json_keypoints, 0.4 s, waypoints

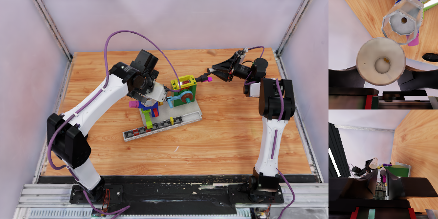R 512 -185 149, 44 90 4, 6 1 -100, 25. L 390 159 239, 58 6 -81, -76 42 -50, 75. Camera -179 3 955, 51 4 -86, 1 -100 -4
{"right": {"points": [458.8, -293.0, 144.8, 510.2, -185.6, 171.5, 512.8, -185.0, 126.8]}, "left": {"points": [321.1, 151.2, 336.4, 354.4, 178.5, 214.7, 426.3, 138.7, 262.7]}}

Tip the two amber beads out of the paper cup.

{"right": {"points": [458.7, -292.9, 144.8, 510.3, -185.5, 171.2, 512.8, -185.0, 127.2]}, "left": {"points": [312.6, 136.4, 332.2, 355.0, 178.1, 218.7, 420.0, 134.8, 262.4]}}
